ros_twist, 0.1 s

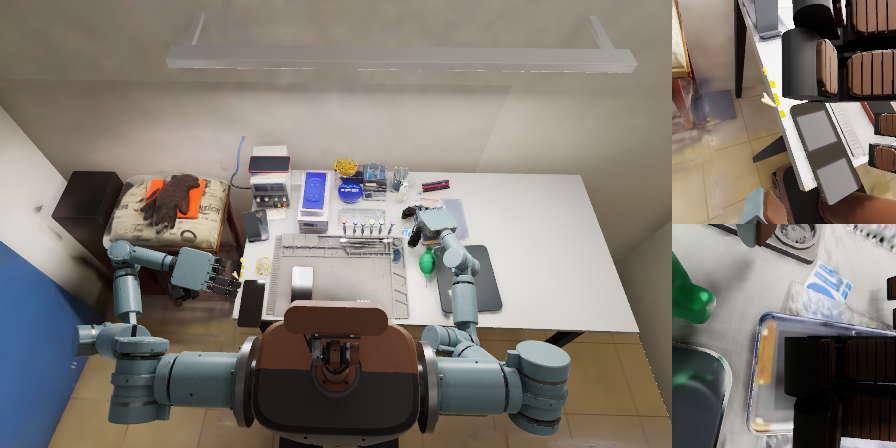R 591 -253 28, -23 27 -93, -96 10 27, 111, tips -77 -53 121, -107 -175 112, -85 -192 107, -14 -81 61, 5 -92 52. L 324 378 130, 27 5 -96, 17 -99 0, 87, tips -76 64 114, -92 161 115, -70 177 111, -12 82 61, 8 92 53. Camera -177 -11 1271, 54 2 -84, 3 -100 -1

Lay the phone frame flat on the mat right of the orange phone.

right_twist: {linear: {x: -0.002, y: -0.014, z: -0.010}, angular: {x: 0.00, y: 0.00, z: 0.00}}
right_gripper: {position: 0.114}
right_thumb: {thumb_x: 0.000, thumb_y: 0.000, thumb_z: 0.000}
right_index: {index_x: 0.000, index_y: 0.000, index_z: 0.000}
right_middle: {middle_x: 0.000, middle_y: 0.000, middle_z: 0.000}
right_ring: {ring_x: 0.000, ring_y: 0.000, ring_z: 0.000}
right_little: {little_x: 0.000, little_y: 0.000, little_z: 0.000}
left_twist: {linear: {x: 0.000, y: 0.000, z: 0.000}, angular: {x: 0.00, y: 0.00, z: 0.00}}
left_gripper: {position: 0.091}
left_thumb: {thumb_x: 0.000, thumb_y: 0.000, thumb_z: 0.000}
left_index: {index_x: 0.000, index_y: 0.000, index_z: 0.000}
left_middle: {middle_x: 0.000, middle_y: 0.000, middle_z: 0.000}
left_ring: {ring_x: 0.000, ring_y: 0.000, ring_z: 0.000}
left_little: {little_x: 0.000, little_y: 0.000, little_z: 0.000}
